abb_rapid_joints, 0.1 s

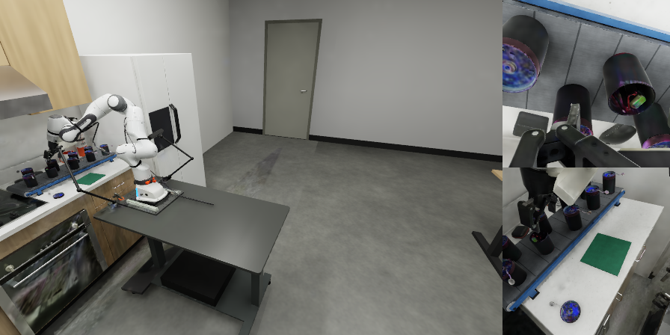R joints 121 -29 -102 -121 -45 143 29, 619 178 357, 35 14 -93, -28 96 4, 83. Camera -1264 1089 1081, 33 -83 -45, -93 -37 0
MoveAbsJ [121.1,-29.5,-102.0,-121.0,-45.3,143.3,29.3], vmax, fine, tool0;
g_MoveTo 82.9;

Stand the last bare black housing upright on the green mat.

MoveAbsJ [125.1,-28.3,-105.0,-122.2,-49.3,147.6,30.8], vmax, fine, tool0;
g_MoveTo 83.2;
